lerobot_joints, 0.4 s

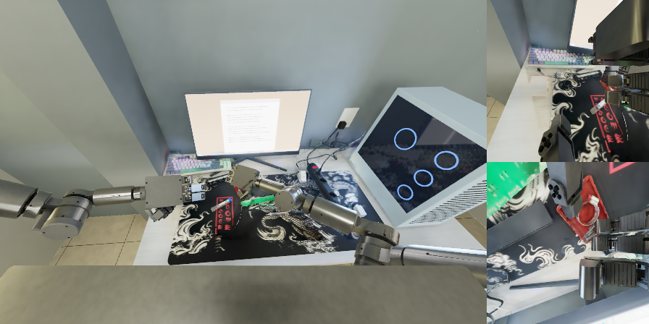R joints -68 104 -146 56 44 -4 112, 535 -5 24, 27 -20 -94, -83 -55 -12, 30, tips -59 -71 133, -67 -111 133, -40 -122 127, -5 -90 65. L joints -149 -36 -145 -108 -51 -34 45, 394 219 146, 36 17 -92, 58 -81 8, 80, tips -58 68 138, -75 157 130, -53 183 130, -11 105 32. Torso joints 37. Base. Camera 57 -1 696, 69 -1 -72, 0 -100 1
{"right_j1.pos": -68.3, "right_j2.pos": 103.7, "right_j3.pos": -145.9, "right_j4.pos": 56.3, "right_j5.pos": 44.4, "right_j6.pos": -4.4, "right_j7.pos": 111.8, "right_grip.pos": 24, "right_thumb_x.pos": -59.1, "right_thumb_y.pos": -70.8, "right_thumb_z.pos": 133.0, "right_index_x.pos": -67.1, "right_index_y.pos": -111.2, "right_index_z.pos": 133.3, "right_middle_x.pos": -40.2, "right_middle_y.pos": -121.9, "right_middle_z.pos": 127.5, "right_ring_x.pos": -5.4, "right_ring_y.pos": -90.4, "right_ring_z.pos": 65.5, "left_j1.pos": -149.5, "left_j2.pos": -35.8, "left_j3.pos": -145.2, "left_j4.pos": -107.5, "left_j5.pos": -51.4, "left_j6.pos": -33.8, "left_j7.pos": 45.2, "left_grip.pos": 62, "left_thumb_x.pos": -58.4, "left_thumb_y.pos": 68.0, "left_thumb_z.pos": 138.5, "left_index_x.pos": -74.7, "left_index_y.pos": 157.0, "left_index_z.pos": 129.8, "left_middle_x.pos": -52.8, "left_middle_y.pos": 183.0, "left_middle_z.pos": 129.7, "left_ring_x.pos": -11.0, "left_ring_y.pos": 104.6, "left_ring_z.pos": 32.4, "t1.pos": 37.3, "forward.pos": 0.0, "left.pos": 0.0, "turn_left.pos": 0.0}

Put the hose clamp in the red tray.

{"right_j1.pos": -68.2, "right_j2.pos": 103.7, "right_j3.pos": -145.9, "right_j4.pos": 56.2, "right_j5.pos": 44.4, "right_j6.pos": -4.4, "right_j7.pos": 111.8, "right_grip.pos": 31, "right_thumb_x.pos": -59.1, "right_thumb_y.pos": -69.6, "right_thumb_z.pos": 133.9, "right_index_x.pos": -67.2, "right_index_y.pos": -111.5, "right_index_z.pos": 133.5, "right_middle_x.pos": -42.0, "right_middle_y.pos": -126.0, "right_middle_z.pos": 130.2, "right_ring_x.pos": -5.5, "right_ring_y.pos": -90.2, "right_ring_z.pos": 64.7, "left_j1.pos": -149.5, "left_j2.pos": -35.8, "left_j3.pos": -145.2, "left_j4.pos": -107.5, "left_j5.pos": -51.4, "left_j6.pos": -33.8, "left_j7.pos": 45.2, "left_grip.pos": 64, "left_thumb_x.pos": -58.1, "left_thumb_y.pos": 68.6, "left_thumb_z.pos": 138.1, "left_index_x.pos": -74.5, "left_index_y.pos": 156.5, "left_index_z.pos": 129.8, "left_middle_x.pos": -52.5, "left_middle_y.pos": 182.5, "left_middle_z.pos": 129.7, "left_ring_x.pos": -11.0, "left_ring_y.pos": 104.6, "left_ring_z.pos": 32.3, "t1.pos": 37.3, "forward.pos": -0.2, "left.pos": 0.3, "turn_left.pos": 0.0}
